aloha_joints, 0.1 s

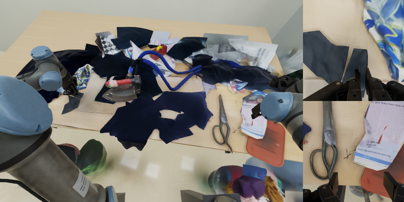R joints -99 -82 -121 -67 90 -2, 373 -494 177, 0 0 -100, -13 -99 0, 68. L joints -65 -120 -97 -54 90 -60, 623 444 38, -1 0 -100, 99 -11 -1, 9. Camera 153 -4 760, 48 -1 -88, -3 -100 -1
[-1.140, -2.099, -1.687, -0.935, 1.579, -1.046, 0.10, -1.722, -1.425, -2.117, -1.173, 1.578, -0.027, 0.78]

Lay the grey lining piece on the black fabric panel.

[-1.122, -2.004, -1.694, -1.018, 1.575, -1.028, 0.00, -1.722, -1.425, -2.117, -1.173, 1.578, -0.027, 0.77]
